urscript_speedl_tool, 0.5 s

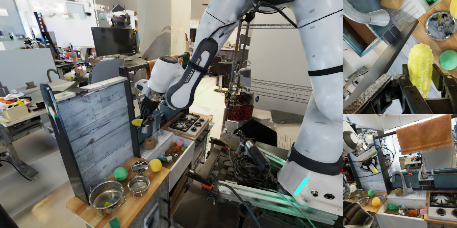R -139 407 734, -38 90 22, 29 34 -89, 34. Camera 669, 0 44 90, 100 0 0

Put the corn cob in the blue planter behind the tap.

speedl(in_tool([0.077, -0.086, 0.010, 0.08, 0.00, 0.20]), a=5)
rq_move(254)
